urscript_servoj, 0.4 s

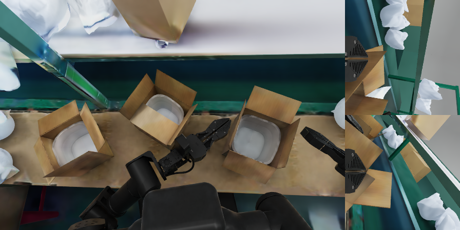R joints 54 -19 -91 -129 -91 70 45, 223 -435 288, 81 51 -30, 22 -73 -65, 3. L joints -7 21 -49 -140 28 39 6, 303 -196 261, 48 -87 -10, -86 -49 14, 3. Camera 150 -30 1043, 26 2 -96, -16 -99 -6
servoj([0.9463, -0.3298, -1.5837, -2.2562, -1.5907, 1.2302, 0.7866]) # right
rq_move(249) # right
servoj([-0.1219, 0.3666, -0.8569, -2.4415, 0.4956, 0.6758, 0.1118]) # left
rq_move(248) # left

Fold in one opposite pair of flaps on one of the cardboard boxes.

servoj([1.0240, -0.3572, -1.5376, -2.2383, -1.5406, 1.2032, 0.8615]) # right
rq_move(250) # right
servoj([-0.1485, 0.3657, -0.8797, -2.4011, 0.5006, 0.6433, 0.1019]) # left
rq_move(252) # left
